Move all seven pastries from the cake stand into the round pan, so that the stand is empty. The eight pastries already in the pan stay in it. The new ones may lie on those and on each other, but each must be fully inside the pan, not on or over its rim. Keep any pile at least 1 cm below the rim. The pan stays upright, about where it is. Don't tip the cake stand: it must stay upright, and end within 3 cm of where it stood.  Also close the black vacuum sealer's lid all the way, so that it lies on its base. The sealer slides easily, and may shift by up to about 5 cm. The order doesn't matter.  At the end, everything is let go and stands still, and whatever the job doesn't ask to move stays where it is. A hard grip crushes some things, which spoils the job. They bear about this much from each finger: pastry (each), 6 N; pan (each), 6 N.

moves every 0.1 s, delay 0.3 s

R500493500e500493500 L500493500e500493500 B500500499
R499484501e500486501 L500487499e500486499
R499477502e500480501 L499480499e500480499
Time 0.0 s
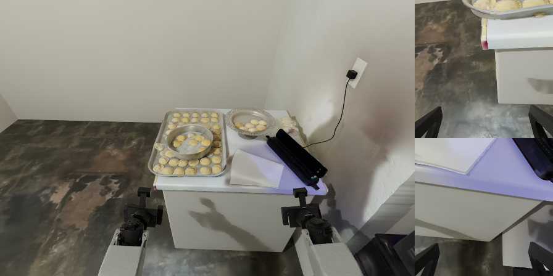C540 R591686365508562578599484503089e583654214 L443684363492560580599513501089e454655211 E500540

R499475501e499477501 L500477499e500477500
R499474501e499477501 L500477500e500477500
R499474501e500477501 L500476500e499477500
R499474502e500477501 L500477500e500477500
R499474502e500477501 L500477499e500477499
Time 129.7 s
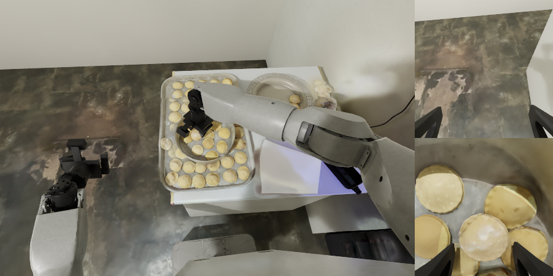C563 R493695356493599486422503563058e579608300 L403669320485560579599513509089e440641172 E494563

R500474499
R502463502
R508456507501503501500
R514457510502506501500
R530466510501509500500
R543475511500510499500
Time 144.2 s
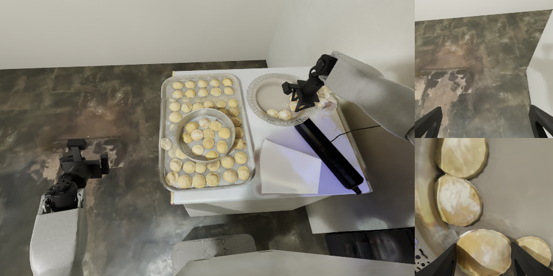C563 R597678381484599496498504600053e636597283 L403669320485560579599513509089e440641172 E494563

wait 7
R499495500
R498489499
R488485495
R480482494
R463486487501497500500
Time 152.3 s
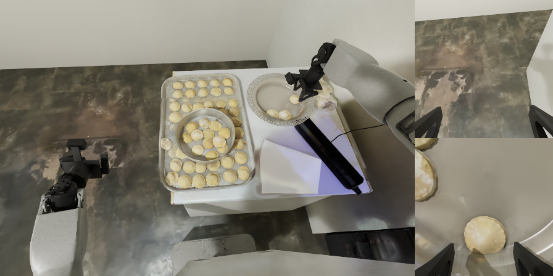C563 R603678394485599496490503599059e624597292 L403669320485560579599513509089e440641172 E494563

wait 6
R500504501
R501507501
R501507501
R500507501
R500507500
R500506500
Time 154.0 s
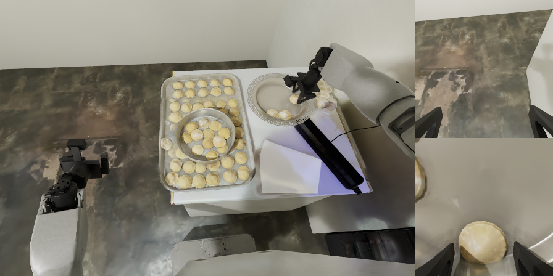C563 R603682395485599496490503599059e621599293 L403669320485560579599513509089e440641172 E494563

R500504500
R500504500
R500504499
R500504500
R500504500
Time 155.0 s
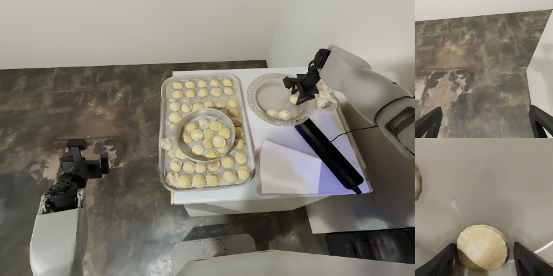C563 R603684395485599496490503599059e620599293 L403669320485560579599513509089e440641172 E494563

R501501500500500500495
R500501500500500500495
R500501500500500500495
R500501500500500500495
R500501500500500500495
R500501500500500500495
R500501500500500500495
R500502500500500500495
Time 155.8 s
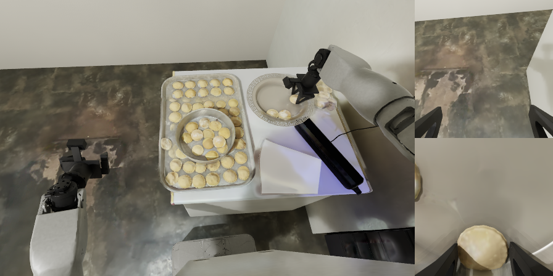C563 R603684395485599496489503599051e620599293 L403669320485560579599513509089e440641172 E494563

R500501500500500500495
R500502500500500500495
R500501500500500500495
R500498500500500500509
R500494500
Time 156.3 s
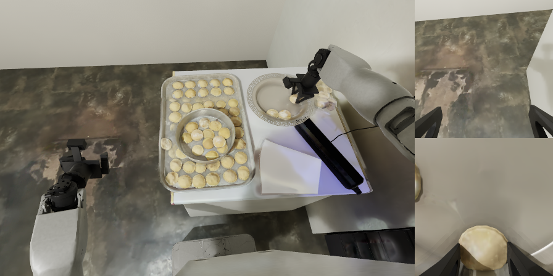C563 R603684395485599496489503599046e620599293 L403669320485560579599513509089e440641172 E494563

R500489500
R503486500
R504485501
R504485501
R502490501
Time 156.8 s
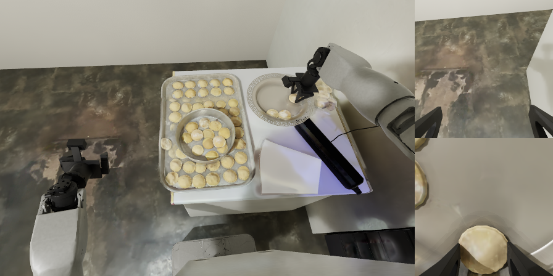C563 R601682394486599495488503599046e621599293 L403669320485560579599513509089e440641172 E494563

R501494502
R501499502
hold
hold
R499493500
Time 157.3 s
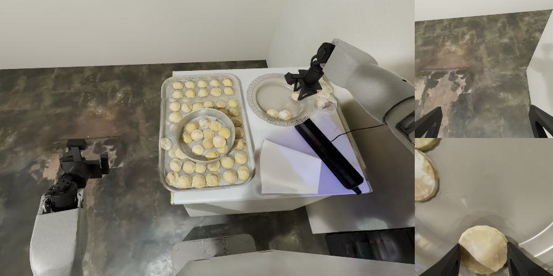C563 R602678394486599495489503599046e624597292 L403669320485560579599513509089e440641172 E494563

R497488499
R488483495
R480482490
R463488481500495500500
R451496474500492500500
R441504466499489500500
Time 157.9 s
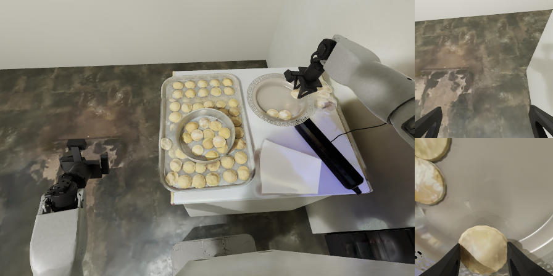C563 R599672393486599495489503599046e626596291 L403669320485560579599513509089e440641172 E494563

R435508462499487500500
R432507463499485500500
R431504465500484501500
R430503465500484501500
R430503465500483501500
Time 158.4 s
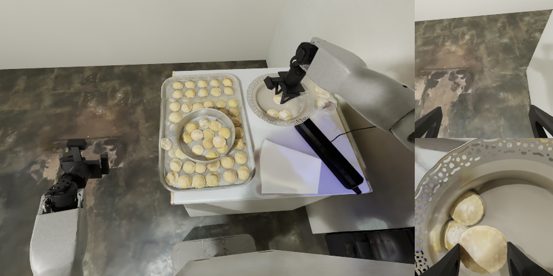C563 R578668382486599494477503597046e630598288 L403669320485560579599513509089e440641172 E494563

R431504465500483500500
R429504465500483500500
R428502465500483501500
R428501465500483501500
R430500468500485501500
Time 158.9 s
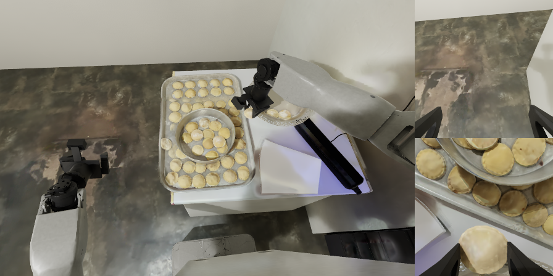C563 R543670363489599490450504586046e621603289 L403669320485560579599513509089e440641172 E494563

R431501469500486501500
R437508471500488501500e463505513
R443513473500489501500e464505511
R456519481501492501500
R466525489501494500500
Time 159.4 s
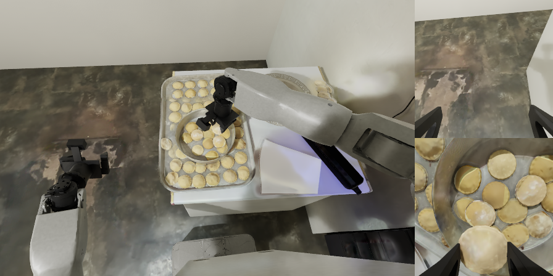C563 R511672346492599486430504571046e606608294 L403669320485560579599513509089e440641172 E494563

R480536491500497500500
R490542493
R498542494
R501537496
R500526498
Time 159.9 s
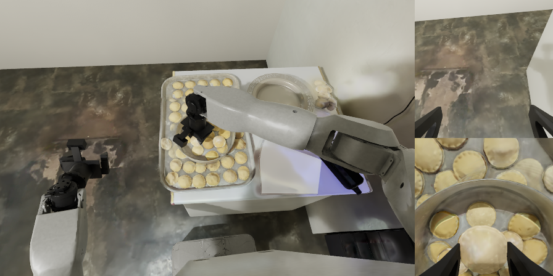C563 R493681339492599487422502563046e592611295 L403669320485560579599513509089e440641172 E494563

R497518498
R496510498
R497506499
R499504499
R499503500
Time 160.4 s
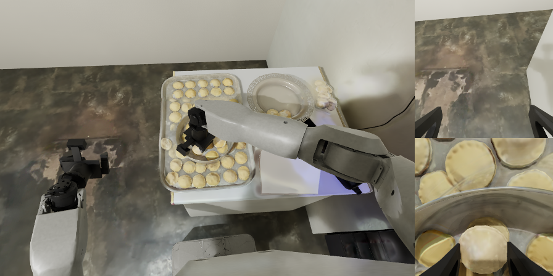C563 R494695338494599485423504563046e589616292 L403669320485560579599513509089e440641172 E494563

R499503500
R499503500
R499502499
R499502499
R499502500
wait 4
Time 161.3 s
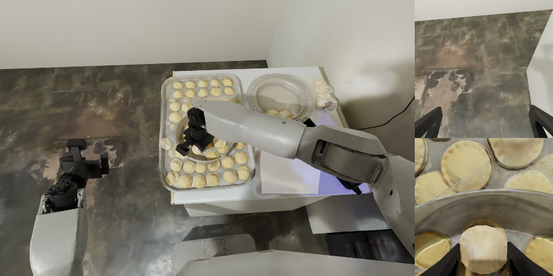C563 R494696338493599486423504563046e588616292 L403669320485560579599513509089e440641172 E494563

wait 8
R500501500500500500514
R500501500500500500513
R501502500500500500508
R500502500
R500501500
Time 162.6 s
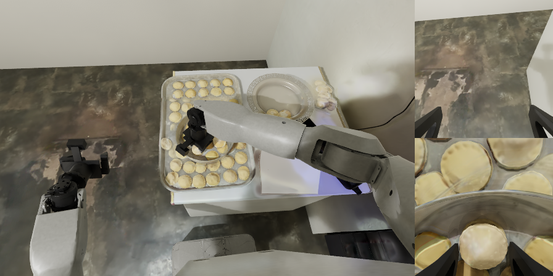C563 R494696338493599486423504563054e588616292 L403669320485560579599513509089e440641172 E494563

hold
R500495500
R501489499
R500474499
R501462502
R506456508501500500500
R511456510502499500500
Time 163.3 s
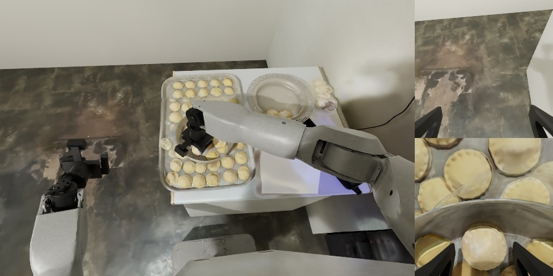C563 R493693336493599485422504562058e589615293 L403669320485560579599513509089e440641172 E494563

R524464513502498499500
R536472515502497499500
R553482523502497498495
R566488528502497498495e546475502
R573494530503496497495e548475499
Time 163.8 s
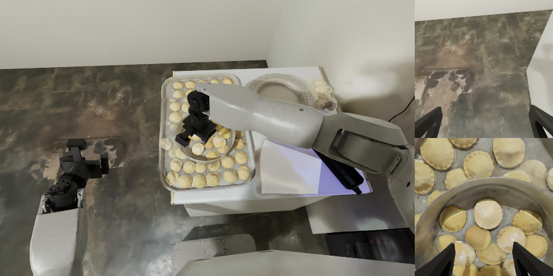C563 R496675338494599486421503561058e595609296 L403669320485560579599513509089e440641172 E494563

R576496533504495497500
R573498532504495497500
R572501529503495498500
R572501529503495498500
R575501531503496497500
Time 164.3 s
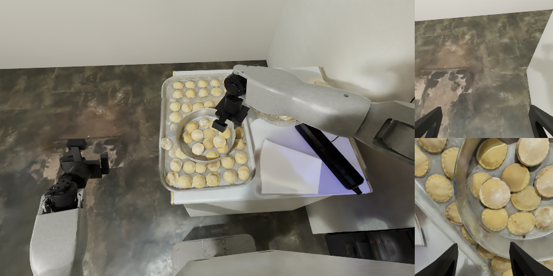C563 R528669352498600491415503552052e617598296 L403669320485560579599513509089e440641172 E494563

R574500531503496497500
R572500529503496498500
R565501526503497498500
R561503523502498498500
R550507519
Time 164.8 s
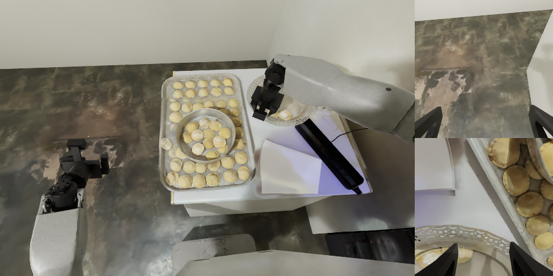C563 R560669366501600496410503543052e631591291 L403669320485560579599513509089e440641172 E494563

R543511516
R528518511
R517523506
R506522502
R498520498
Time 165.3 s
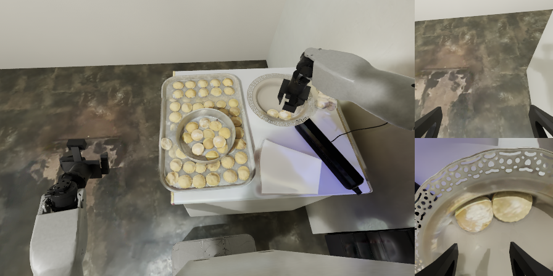C563 R585671376503600498409503541052e638587288 L403669320485560579599513509089e440641172 E494563

R496514497
R497508498
R500504500
R500503500
R500502500
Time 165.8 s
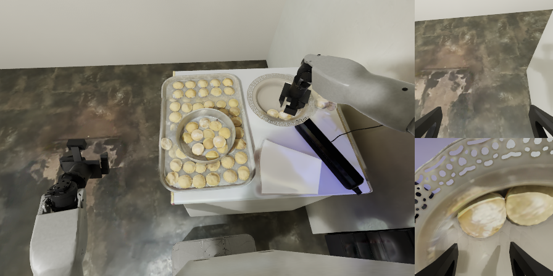C563 R589679378503600499409503541052e636589288 L403669320485560579599513509089e440641172 E494563

R499502500
R499502500
R499502500
R499502500
R500502499
R500502499
R500502500
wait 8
R500504499
R500507498
R501508497
R501509497
R501509498
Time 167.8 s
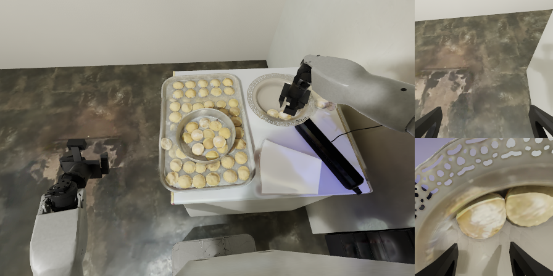C563 R589679378503600499409503541052e636589288 L403669320485560579599513509089e440641172 E494563

R501508499
R500506499
R500505499
R500505500
R500505500
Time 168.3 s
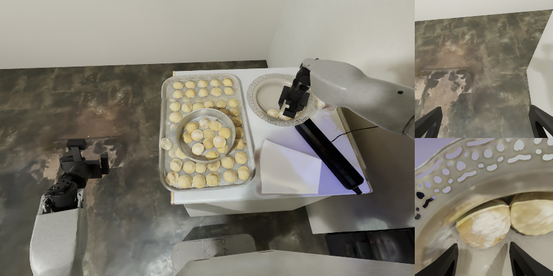C563 R589682378503600499409503541052e636590288 L403669320485560579599513509089e440641172 E494563

R500505499
R500504499
R501504499
R501505500
R500505500
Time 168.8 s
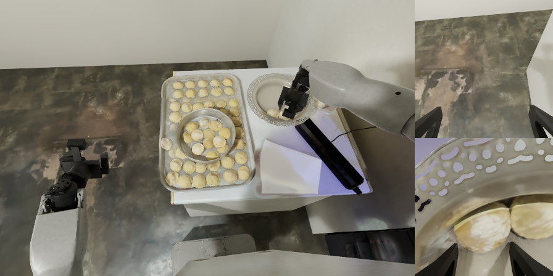C563 R589683378503600499409503541052e635591288 L403669320485560579599513509089e440641172 E494563

R500505499
R499504499
R500505499
R500500500
hold
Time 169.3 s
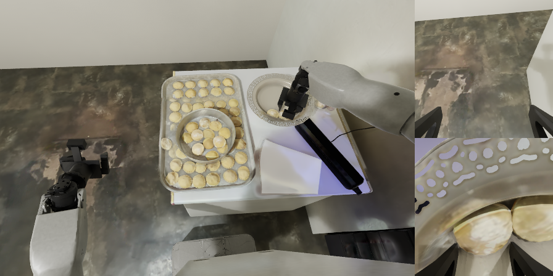C563 R589684378503600499409503541052e635591288 L403669320485560579599513509089e440641172 E494563

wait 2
R500500500
R500499499
R499499497
R498500496
R498501495
R500502494
R501503494
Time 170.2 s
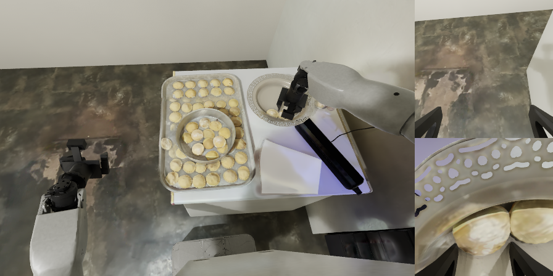C563 R588684377503600499409503541052e635591288 L403669320485560579599513509089e440641172 E494563

R501504495
R501504497
R501503498
R501502499
R501502499
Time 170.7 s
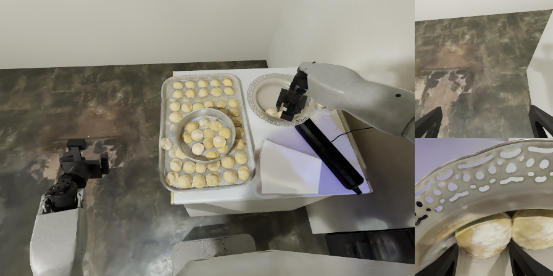C563 R587684375503600499409503541052e636591287 L403669320485560579599513509089e440641172 E494563

R501503499
R501502499
R501502499
R501502499
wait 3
R499501499
hold
R498501498
R498501498
R498502498
R498502499
R499502499
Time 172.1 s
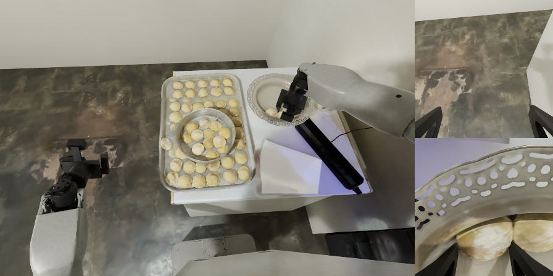C563 R587684375503600499409503541052e636591287 L403669320485560579599513509089e440641172 E494563

R499502499
R499502500
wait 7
R500502500500500500495
R500502500500500500495
R500502500500500500495
R500502500500500500495
R500502500500500500495
R500502500500500500495
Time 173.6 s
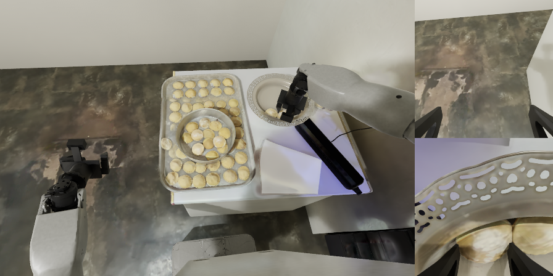C563 R587684374503600499409503541048e636591287 L403669320485560579599513509089e440641172 E494563

R501498501500500500509
R502494503
R501488504
R501484504
R501482503
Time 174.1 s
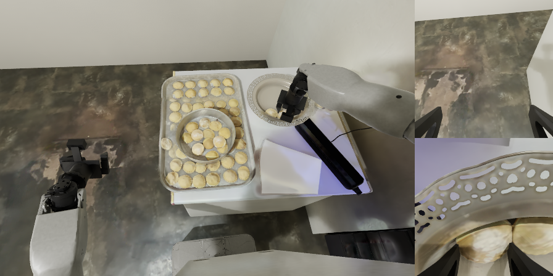C563 R587684374503600499409503541048e636591287 L403669320485560579599513509089e440641172 E494563

R502481505
R501487504
R501494504
R499498502
R499499502
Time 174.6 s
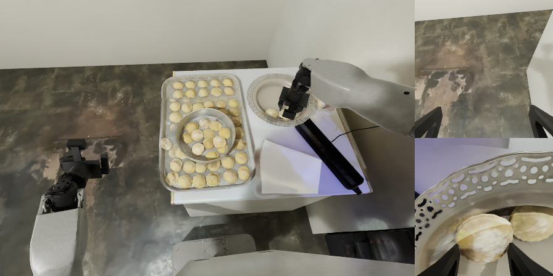C563 R587679374503600497409504541048e638589287 L403669320485560579599513509089e440641172 E494563

R499499502
R499499502
hold
hold
hold
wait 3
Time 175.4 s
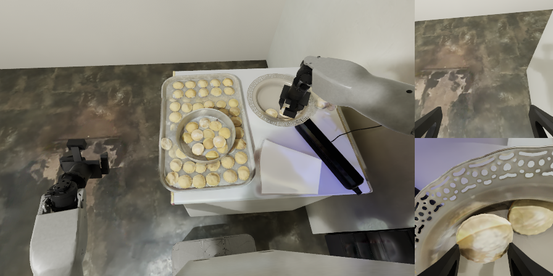C563 R587677375503600498409503541048e638589287 L403669320485560579599513509089e440641172 E494563

R499495500
R497489499
R487483499
R480481498500501501500
R463487495499503501500
R451494493499504501500
R434500489498504502500
R423503486497504504500
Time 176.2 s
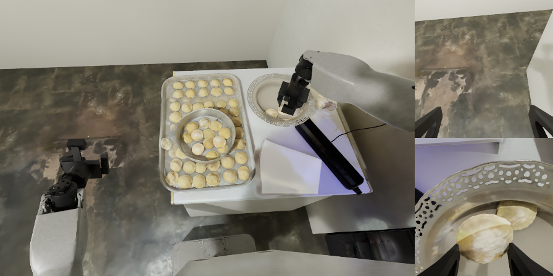C563 R583671373503600497410504542048e638588288 L403669320485560579599513509089e440641172 E494563

R422504486496506503500
R424504486496507503500
R426505487497506503500e458522513
R430508486497506503500
R438515486497505502500
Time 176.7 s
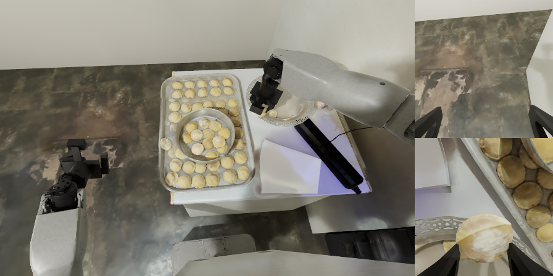C563 R553669369500600493415504552048e625592294 L403669320485560579599513509089e440641172 E494563

R445519487497505502500
R457524489497504502500
R465529491497503501500
R477536493498503501500
R485540495
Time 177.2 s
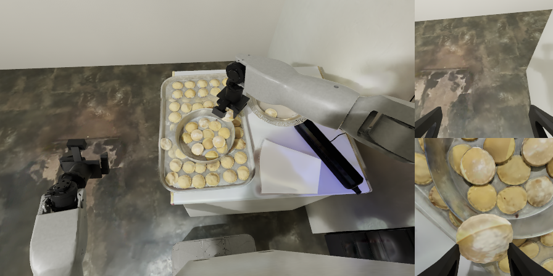C563 R526671364495599489420503560048e608599299 L403669320485560579599513509089e440641172 E494563

R494539495
R500537497
R500528498
R501522499
R498514498
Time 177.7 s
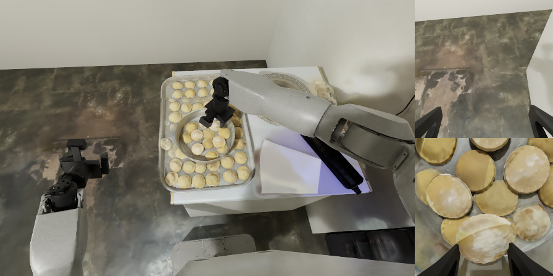C563 R514687362493599487422502562048e597606298 L403669320485560579599513509089e440641172 E494563

R497509498
R498506498
R500505499
R500504498
R500504498
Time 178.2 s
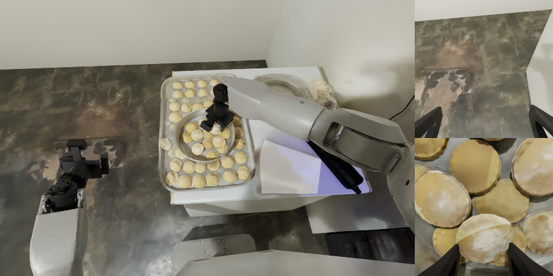C563 R515694362493599487422503563048e594608297 L403669320485560579599513509089e440641172 E494563

R500504498
R500503499
hold
hold
hold
R500501500500500500514
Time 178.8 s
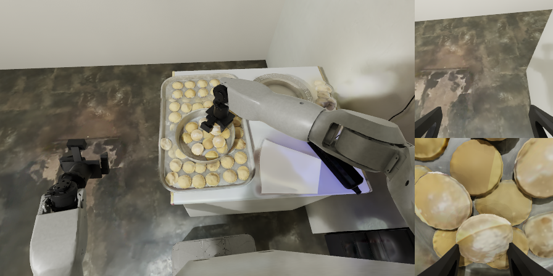C563 R515695361493599487422503563048e594609297 L403669320485560579599513509089e440641172 E494563

R500501500500500500509
hold
hold
hold
hold
R500494500
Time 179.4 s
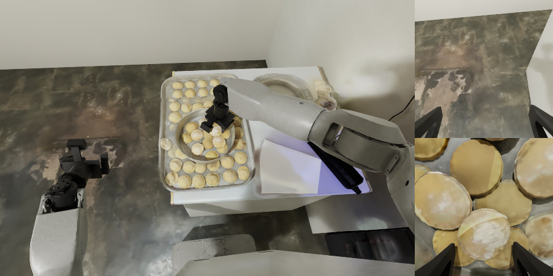C563 R515695361493599487422503563057e594609297 L403669320485560579599513509089e440641172 E494563

R500487500
R500473500
R502462502
R509458508502500499500
R514460509
R524468509502500499500
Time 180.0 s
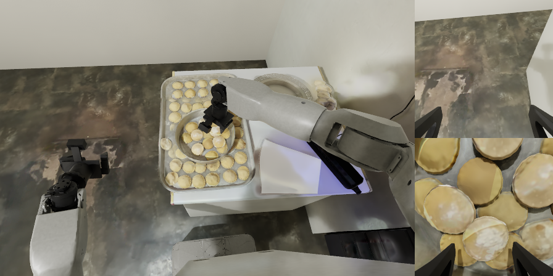C563 R514689359493599485421504562057e596608297 L403669320485560579599513509089e440641172 E494563

R533474509502499499500
R551483513503499498506
R564487515503498497506
R574493517503498496500
R578496520504498497500
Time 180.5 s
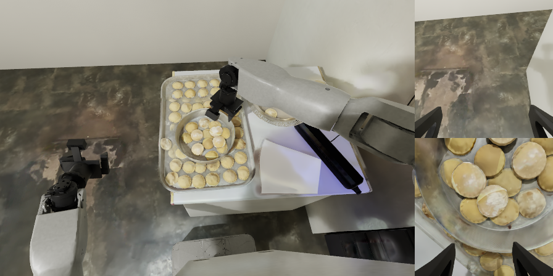C563 R522672363495599489420503560058e607600299 L403669320485560579599513509089e440641172 E494563

R573499519504499497500
R568501515503499497500
R557504513
R549507512502499499500
R535515509
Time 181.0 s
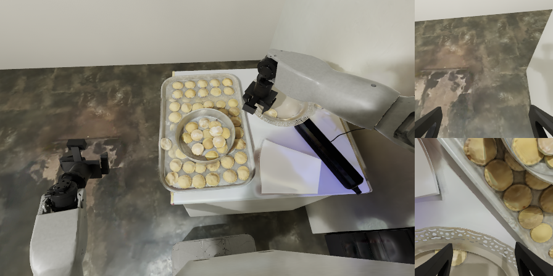C563 R555670370500600494418503557062e625594294 L403669320485560579599513509089e440641172 E494563

R527520505
R514522502
R505524498
R500518497
R497511498
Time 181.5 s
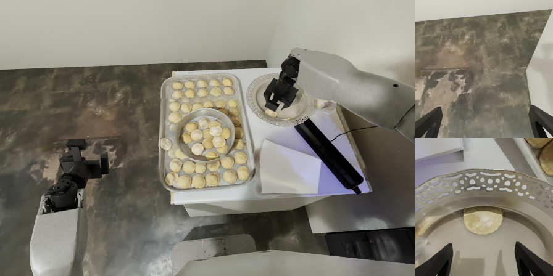C563 R574673376501600497417502556062e632591290 L403669320485560579599513509089e440641172 E494563

R498505500
R499502500
hold
hold
hold
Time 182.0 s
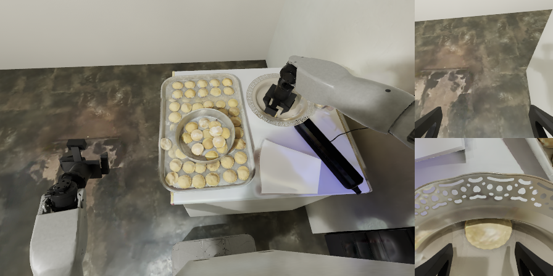C563 R574679376501600496417503556062e631593290 L403669320485560579599513509089e440641172 E494563

hold
R501502500
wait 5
R498501500
R497501500
R497504501
R497507501
R496508500
R497509499
R498509499
R500508499
R499507499
R499506500
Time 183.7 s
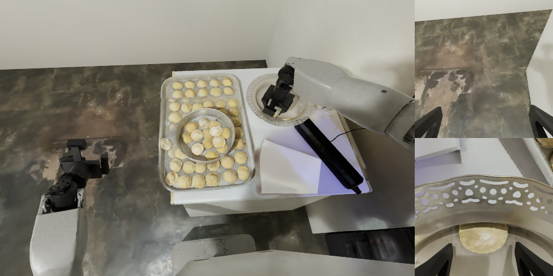C563 R573681376501600497417502556062e629594290 L403669320485560579599513509089e440641172 E494563

R499506500
R499505499
R499505499
R500505499
R500505499
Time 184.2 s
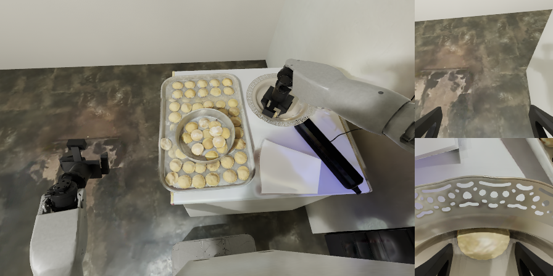C563 R573683376501600497417503556062e628595291 L403669320485560579599513509089e440641172 E494563

R499505499
R499505499
R499505500
R499505500
R499505499
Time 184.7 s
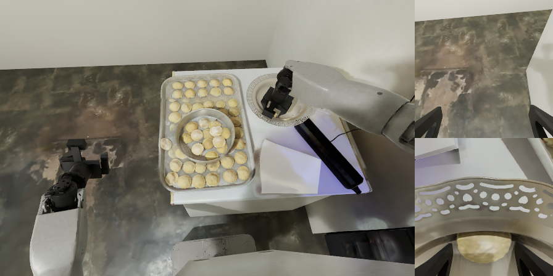C563 R573684376501600497417503556062e628595290 L403669320485560579599513509089e440641172 E494563

R500500500
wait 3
R500501500500500500495
R500501500500500500495
R500501500500500500495
R500502500500500500495
R499502500500500500495
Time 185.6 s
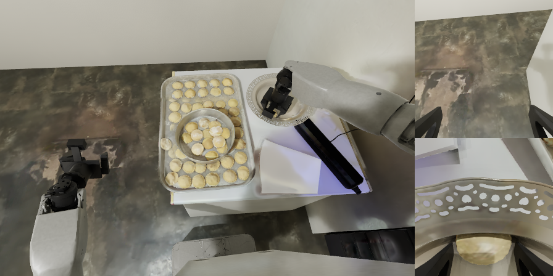C563 R573684376501600497417503556059e628596291 L403669320485560579599513509089e440641172 E494563

R500502500500500500495
R500501500500500500495
R500501500500500500495
R500502500500500500495
R500502500500500500495
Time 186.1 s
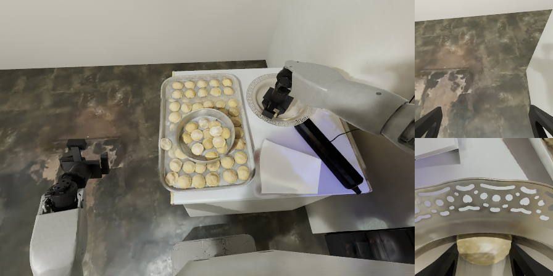C563 R573684376501600496417503556051e628596291 L403669320485560579599513509089e440641172 E494563

R500502500500500500495
R500501500500500500495
R501497501500500500509
R501494502
R501489502
